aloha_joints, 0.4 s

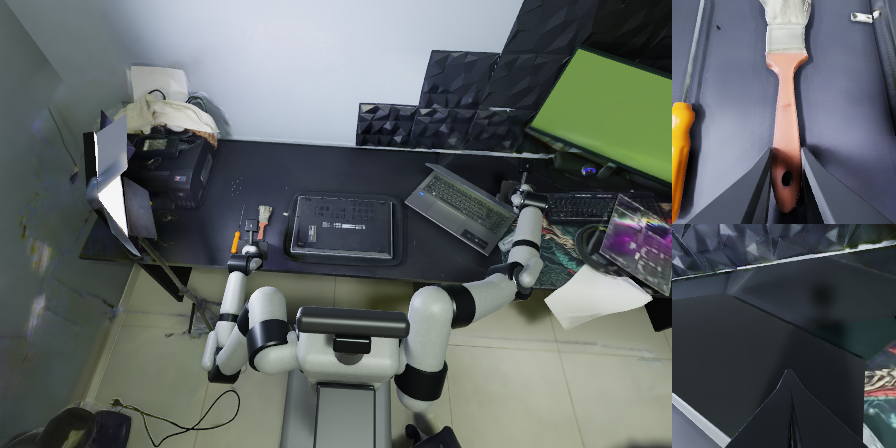R joints -43 48 -15 -53 48 38 -20, 608 -520 208, 75 -1 -67, -9 -99 -8, 0. L joints 23 35 16 -126 34 53 2, 441 328 18, 69 1 -72, 1 -100 0, 22. Camera -170 23 1191, 52 2 -85, 6 -100 1
[0.400, 0.617, 0.272, -2.202, 0.595, 0.930, 0.042, 0.24, -0.755, 0.835, -0.259, -0.932, 0.842, 0.667, -0.355, 0.00]

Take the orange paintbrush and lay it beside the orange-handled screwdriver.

[0.398, 0.575, 0.270, -2.171, 0.533, 0.935, -0.005, 0.00, -0.755, 0.835, -0.259, -0.932, 0.842, 0.667, -0.355, 0.00]
